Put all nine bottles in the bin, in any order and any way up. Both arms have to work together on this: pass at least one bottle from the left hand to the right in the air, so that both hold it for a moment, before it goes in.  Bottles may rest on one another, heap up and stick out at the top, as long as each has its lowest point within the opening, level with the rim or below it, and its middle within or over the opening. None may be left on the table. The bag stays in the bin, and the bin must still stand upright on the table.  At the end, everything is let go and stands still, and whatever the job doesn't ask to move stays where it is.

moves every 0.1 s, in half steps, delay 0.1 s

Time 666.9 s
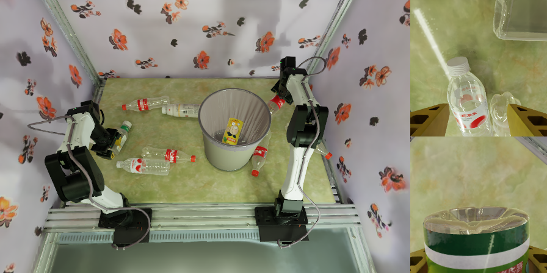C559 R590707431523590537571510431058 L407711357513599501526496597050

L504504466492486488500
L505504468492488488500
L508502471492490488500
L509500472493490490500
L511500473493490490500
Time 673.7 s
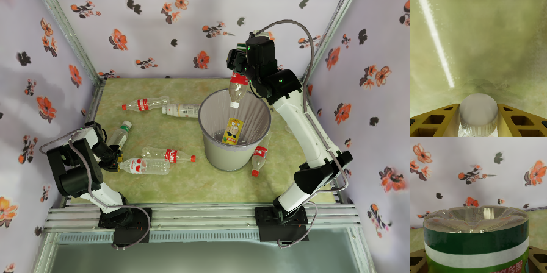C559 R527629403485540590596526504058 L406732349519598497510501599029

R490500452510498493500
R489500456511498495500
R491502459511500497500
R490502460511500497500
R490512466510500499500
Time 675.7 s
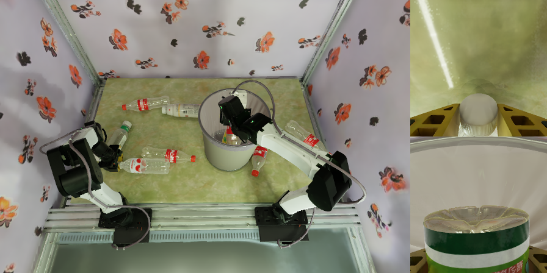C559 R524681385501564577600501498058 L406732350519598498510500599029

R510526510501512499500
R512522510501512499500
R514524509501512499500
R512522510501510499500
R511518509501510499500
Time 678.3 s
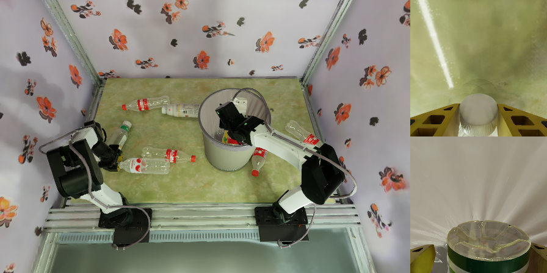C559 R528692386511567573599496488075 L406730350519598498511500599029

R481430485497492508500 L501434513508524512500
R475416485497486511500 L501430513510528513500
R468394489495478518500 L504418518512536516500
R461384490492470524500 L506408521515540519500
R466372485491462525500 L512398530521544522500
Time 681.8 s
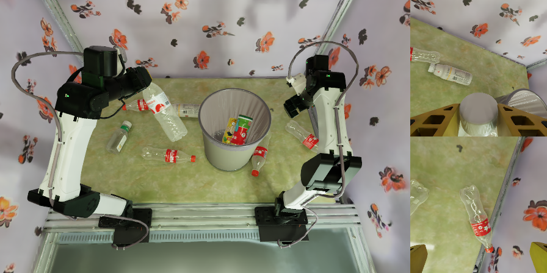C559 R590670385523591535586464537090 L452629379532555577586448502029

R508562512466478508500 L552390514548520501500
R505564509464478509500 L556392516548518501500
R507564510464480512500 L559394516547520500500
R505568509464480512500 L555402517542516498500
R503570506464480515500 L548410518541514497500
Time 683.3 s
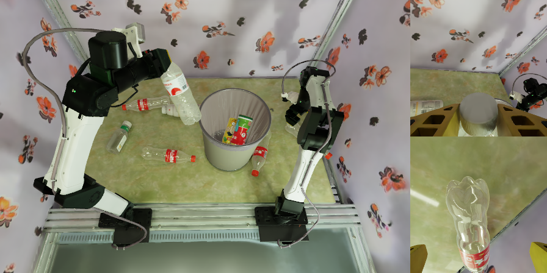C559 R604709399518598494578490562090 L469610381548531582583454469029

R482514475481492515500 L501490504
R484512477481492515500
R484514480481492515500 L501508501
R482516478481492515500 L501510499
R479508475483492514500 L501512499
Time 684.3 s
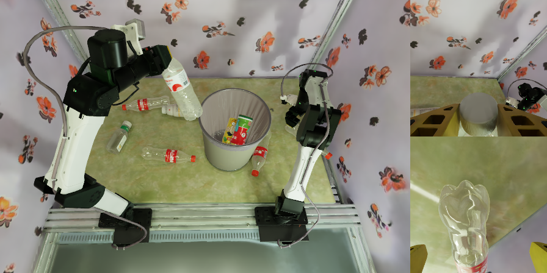C559 R605714400517598489576494565090 L470608382548528583583455467029

R481496474487496512500
R482498478488498511500
R488500481491500508500 L497498497
R492502486494500505500
R495500491
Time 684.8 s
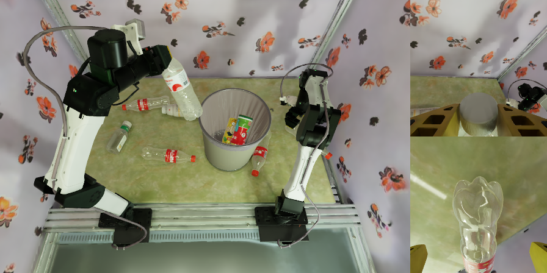C559 R603714397513598484575501566090 L470608382548528583583455467029

R499500496
hold
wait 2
R503502497 L525492501502506496500
R504504496 L555482503503514492500
R506514495 L580488512503518492500
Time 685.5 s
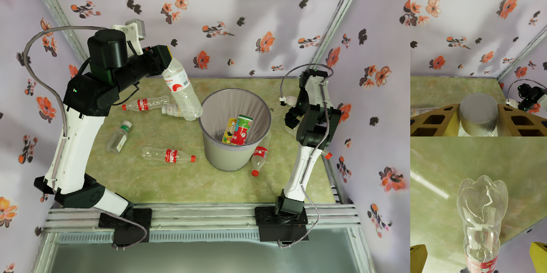C559 R603714396512598483575503566090 L471607382549527583582455466029

R507520496 L597502524502520493500
R507520502 L593516531500516494500
R510520513509502497500 L591526529499516499500
R509522519511502495500 L588526527500514500500
R509526519511500495500 L588528527500514500500
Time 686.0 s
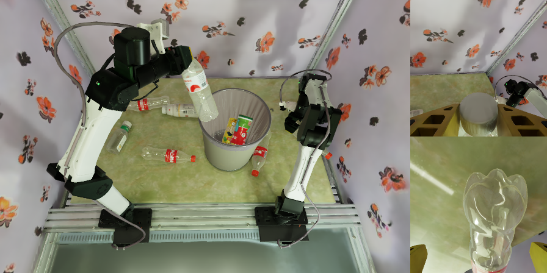C559 R603719393510597478575507565090 L486610384558528577578454458029

R508530517511500495500 L586536526500514503500
R511528520511500495500 L581540528500512506500
R512526522513500496500 L577544523501512507500
R512522522513500496500 L576552522501512513500
R511524517511500495500 L573560519501512516500
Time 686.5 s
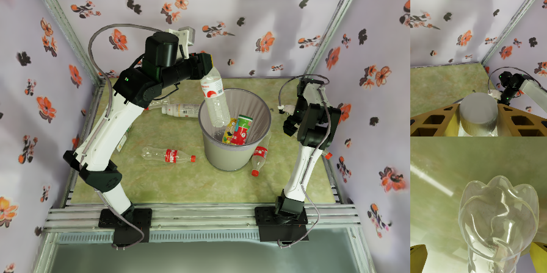C559 R603725392510597478575507565090 L500619387562534570577456453029

R509522519511500495500 L572570520501512518500
R508520520510500496500 L566578520499512523500
R509516521511500495500 L563588520499510525500
R509518519510500496500 L559594519498510527500
R508520514507500496500 L556602519496510528500
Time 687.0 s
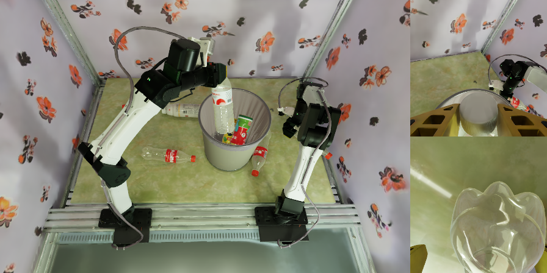C559 R604728392510597480576506565090 L511630388564542565577464448029

R508518514507500496500 L550610518496510531500
R507518516507500496500 L545604518496508531500
R508520514507500496495 L542610518496508531500
R508520514507500496495 L539614518496510534500
R508518514507500496490 L528598515496508528500
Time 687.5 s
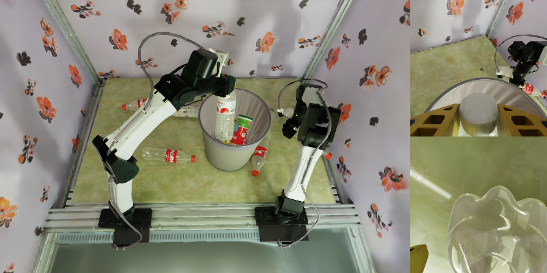C559 R604730393511597480576505565087 L518644389560552560578474444029

R508516514506500497490 L526600516498508530500
R507512513506500497490 L522600515496508528500
R507512513506500497490 L521592513496506528500
R505512514506498497490 L521592513496506525500
R505512514506498497490 L518586510495506524500
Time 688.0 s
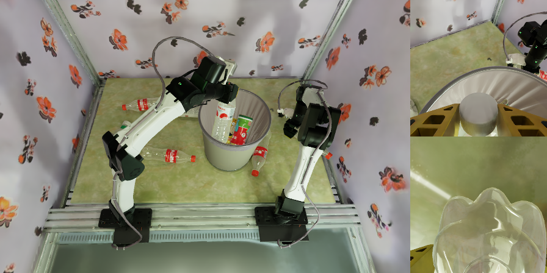C559 R604731393511598481576504565068 L521656391556559558579484440029

R504510510504500496490 L514578509497506523500
R503508506503500497490 L514574509497504520500
R503504503501500499490 L511566506495504518500
R503504503501500499490 L511566506494502517500
R503504503501500499490 L511566506494502517500
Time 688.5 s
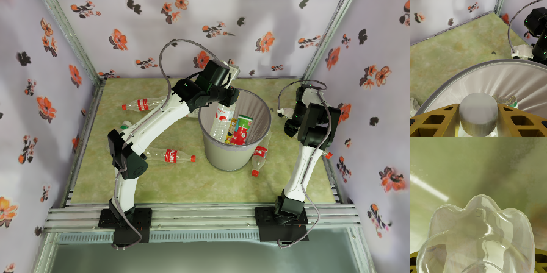C559 R605732394511598483576503565055 L522661392553563557578489439029

R501502501501500499495 L511566506494504517500
R500502503500500500495 L510566505495504518500
R500502503500500500495 L508562503495504515500
R500502500500500500505 L508556503495502515515
L507554502495502513515
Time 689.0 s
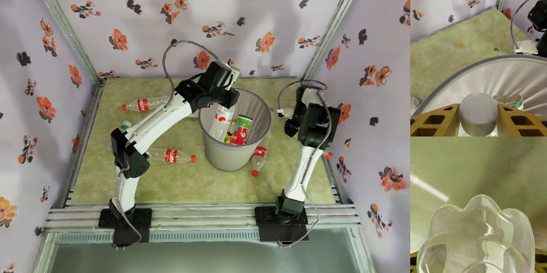C559 R605732394511598483576503565055 L522664393552565556578492438032

L507552502495502513509
L507550502494502511500
L508548503494502511500
L507544502495500510500
L506534500496500507500
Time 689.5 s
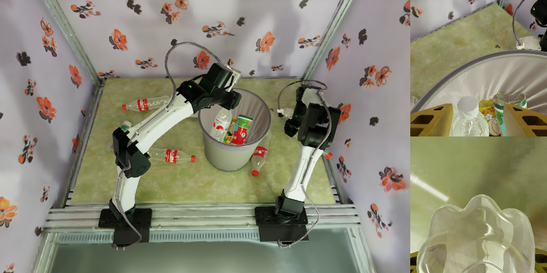C559 R605732394511598483576503565055 L523668393550567555578494437043

L500516497
hold
L497496500
L497494500
L497494500
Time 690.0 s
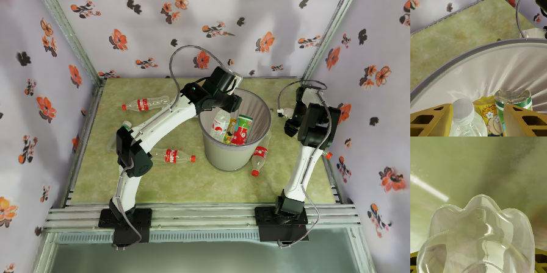C559 R605732394511598483576503565055 L523672393548569554578495437043

L497496500
L497496500
L499494501
L499494501
L499492501
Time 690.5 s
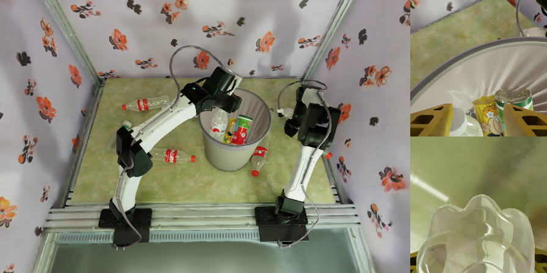C559 R605732394511598483576503565055 L523672393548569554578495437043

L499492501
L500494500
R497488503 L489470494
R496474507503500500500 L479446487500498497500
R485444517511502497500 L456424492497490491500
R479416528518502496500 L438406498495482483500
R474390533526504495500 L425418508489474480500
R464366540533504494500 L418424512488470476500
R461344540537504493500 L422428511488472473500
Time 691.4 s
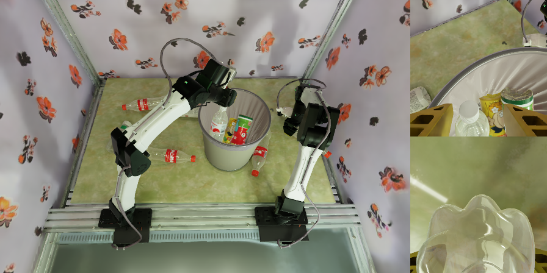C559 R603730396512598486576500566055 L516664395545569556582491444043

R472364529531504495500 L448442497491482479500
R481394515523506498500 L471454489492490483500
R477398505521506499500 L471466492489488483500
R467386506524506499500 L456468500486482480500
R457360513533506500500 L445466508487478477500
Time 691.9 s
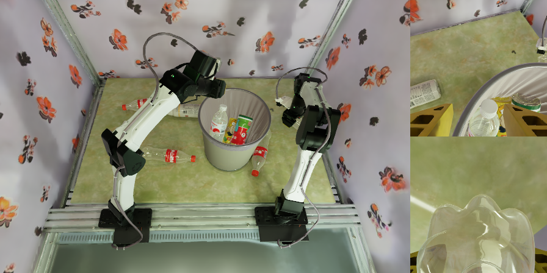C559 R599718401515599499576489564055 L507660398542569559588483456043

R461368512530506499500 L452464504489482480500
R462366509533506500500 L452468501488482478500
R462366503531506501500 L452478499485482478500
R455360502534506501500 L446486504482478478500
R462374500531506501500 L453490500485482481500
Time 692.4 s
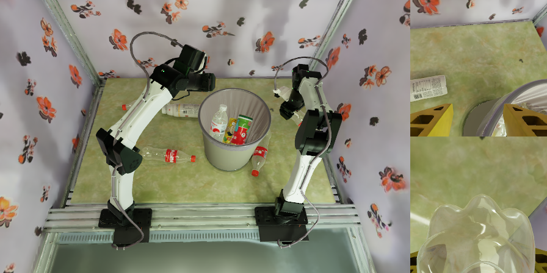C559 R593705404517598513576479561055 L497659403539569561592474471043

R462368498534506501500 L453500500482482484500
R462364498535508502500 L455508499479482484500
R458354499541508503500 L448512503478478482500
R465368498535506502500 L456510500482482484500
R465364492538506502500 L459518500481482485500
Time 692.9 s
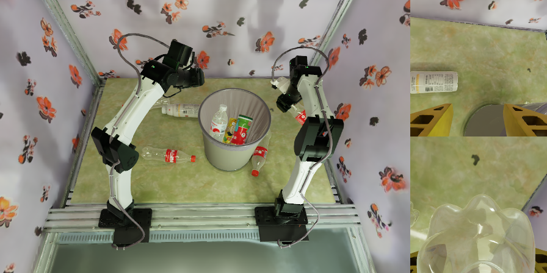C559 R587692406517595526577471557055 L487662408534572561594467488043

R465360492540506504500 L459520497481482485500
R459352489544508505500 L450518503479478484500
R466366491540506504500 L459514500481482485500
R465362489542506507500 L459516500482482484500
R466358491545508507500 L460524499479480484500
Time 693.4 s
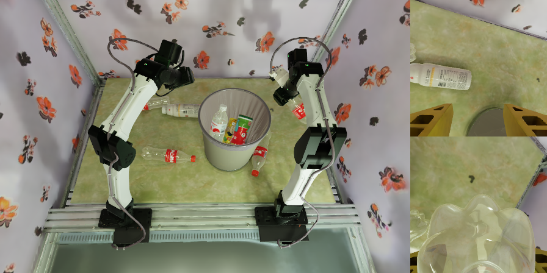C559 R580679406515591539578465552055 L477666412529576559592462504043

R461346490551508507500 L453534503476476484500
R469360491545506507500 L466524499482482487500
R485378492540506504500 L483522494486490488500
R483374491542508507500 L480532494482488487500
R473362489546508508500 L467534500479482484500
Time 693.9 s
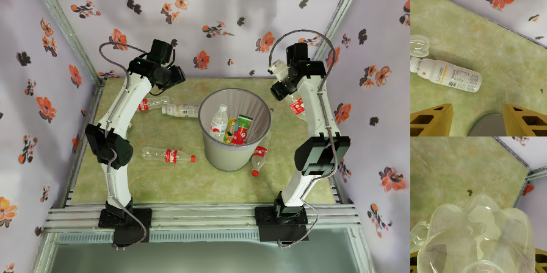C559 R575669405513586549580462546055 L470670414525579556589459518043

R464340485556508510500 L453534509481476482500
R472350485551506507500 L463530505482480487500
R489370486544508505500 L484528498485490490500
R489370486544508508500 L484532498482488487500
R479362481549508511500 L469544502479482484500
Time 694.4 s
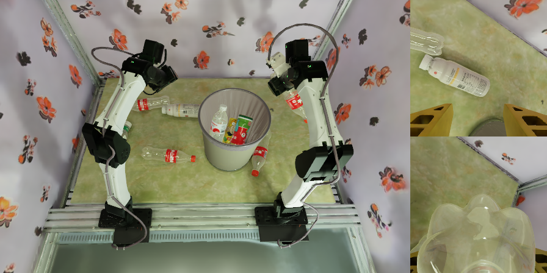C559 R569658404510580560582459541055 L462673416522580555584456531043

R465340475555506514500 L456556506475476482500
R475348474553506513500 L465554503476480487500
R478342471553508516500 L466554505478478485500
R478344468553508518500 L467558503476478484500
R470340465556508521500 L457564504475474482500
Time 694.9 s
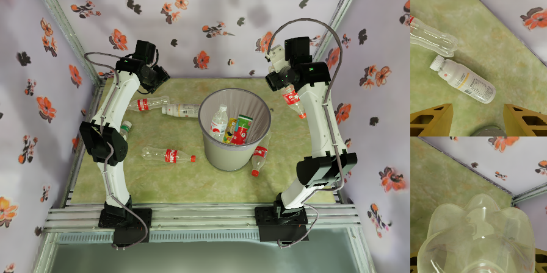C559 R563648402506571570584458535055 L454677418519582553577453544043

R478358468549506517500 L467554503478480485500
R480350461552506520500 L465556503479478484500
R479344457553508524500 L463560505478476482500
R484358460549506523500 L476552501481482482500
R484354457550506524500 L469550505482480484500
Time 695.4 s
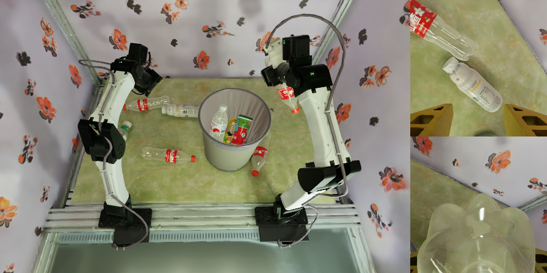C559 R556638400501561579587460530055 L445683419517586549566453559043

R483348450552506528500 L463556505479476481500
R487362454547504524500 L474550502482480484500
R480354447550504530500 L463558505481476482500
R487358449549506528500 L467556500481478482500
R480360444547504532500 L455562504481472480500
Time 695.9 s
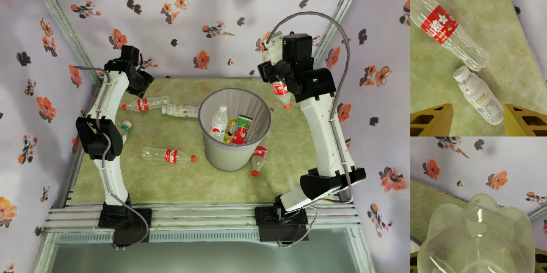C559 R551628396495551586590465526055 L436688421514588546555454570043

R483364442547504535500 L442568505479466478500
R492374445543504534500 L452564504481468480500
R501390452537506528500 L449566504482466478500
R512408461531506521500 L449566501484466477500
R515422469525506515500 L458558502485470478500
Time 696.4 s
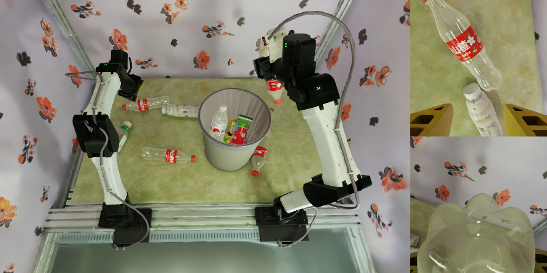C559 R545619392489540591593473523055 L424696422512590542536457583043

R515428469524506513500 L449562501485466478500
R515428469524506513500 L446564501484464477500
R515428469524506513500 L455560499485468478500
R514434471522504512500 L451562497485466478500
R511446476517502509500 L453560494488468478500
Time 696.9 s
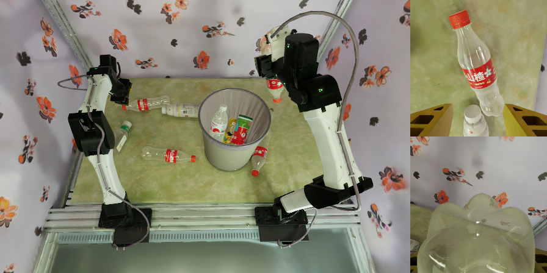C559 R546615391490535593595475520055 L411703423510591539514460590043

R506464486511500506500 L456558495488468478500
R500486497 L473550495488476481500
R497502503 L479546495489480483500
R497506503 L486542494491482484500
R497508503 L485538495493484484500
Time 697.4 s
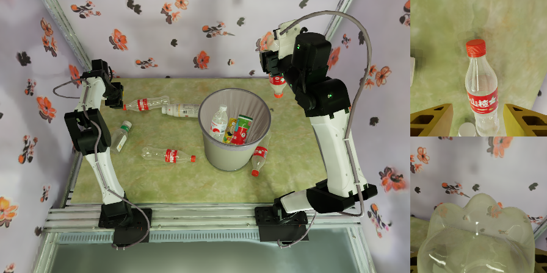C559 R547609388489528595596477517055 L402709423508592538497462593043

R497508503 L483540494491484484500
R497506503 L487542493491486484500
R497506503 L492540491491488484500
R497506503 L493536493492488486500
R497506503 L493536493492488486500
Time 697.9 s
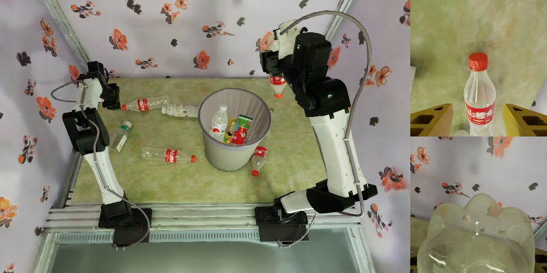C559 R547609388489528595596477517055 L398711423508592538489463592043

R497506503 L495538491492490486500
R497506503 L499538490490492487500
R497506503 L505536490490494487500
R497506503 L507534490490496487500
R499504501 L509532492492498488500
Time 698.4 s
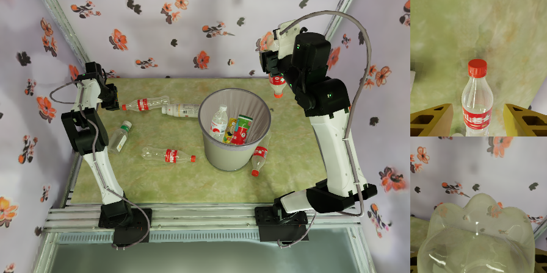C559 R547609388489528595596477518055 L396711423507592538485463592043

L509532492492498488500
L509530492492498488500
L507528490493498490500
L506518492493498493500
L503506494
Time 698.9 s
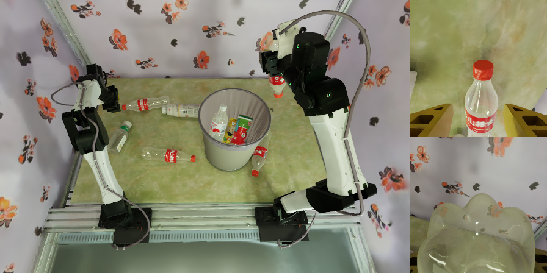C559 R547609388489528595596477518055 L397715422510593536482466592043

hold
L501494499
L500494500
L500492500
L499492501
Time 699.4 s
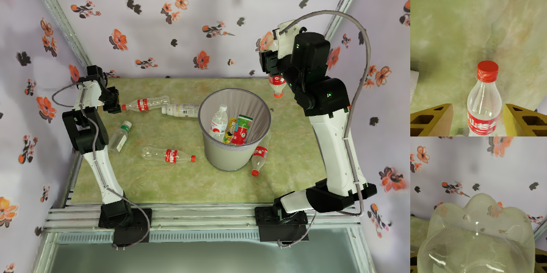C559 R547609388489528595596477518055 L397716422511593535482467593043

L499492501
L499494501
L500496500
hold
hold
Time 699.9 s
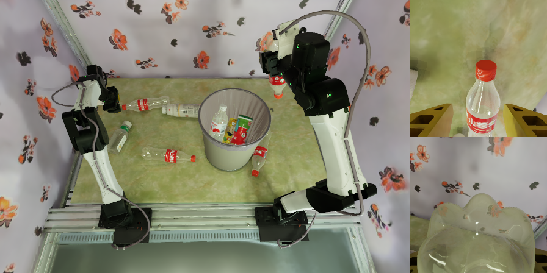C559 R547609388489529595596477518055 L397715422511593535482467593043

R485492490503500511500 L500498503500502500518
R468484478505498523500 L500498506501504501518
R453494473502496531500 L500506511501504501510
R454506472500500535500 L500518514
R462532478495508535500 L501536518500506500500
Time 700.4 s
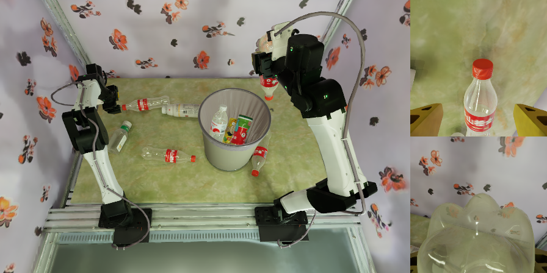C559 R540610386482529594596485523055 L397715423511593536482466592061

R464548485491512534500 L502544520500506500500
R472544494492512529500 L504542521500506500500
R477550499491514525500 L504534524504506502500
R480552499491516522500 L503526527507506502500
R479558495490516521500 L505522528508506503500
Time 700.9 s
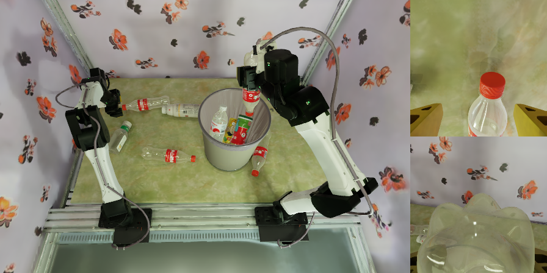C559 R531623383479538590597500523055 L396723424512594531481471594061

R489536497495514518500 L505518526508506503500
R492540497497516517500 L504520524507506502500
R489544497495518515500 L502520523507506502500
R482562495491516514500 L504522521507506502500
R489544497495514513500 L504516521507506502500
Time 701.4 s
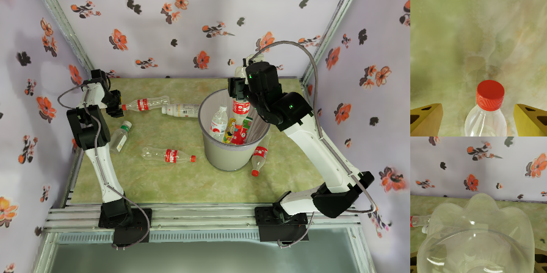C559 R525636382481547586598507518055 L396726425512594532481470594061

R490550501497516511500 L505516520507506502500
R487558501495518510500 L505518520507506502500
R483572500493518510500 L506520521507506502500
R490548501497516508500 L507516519506506503500
R491554505496518507500 L508518517504506502500
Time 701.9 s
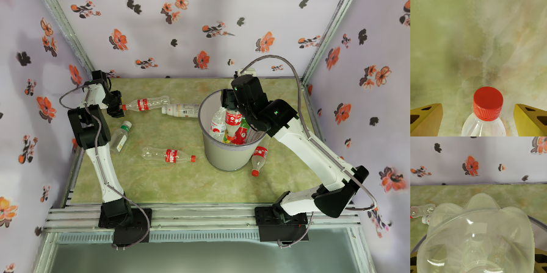C559 R521649381483554583599511513055 L396728427512594533481470593061

R487564507496520507500 L508516517504506502500
R487570507496518504500 L508516517506506503500
R487580507493518501500 L508514520507506502495
R490574507494520503500 L508512520507506502495
R494552505500518503500 L508514517507506502490
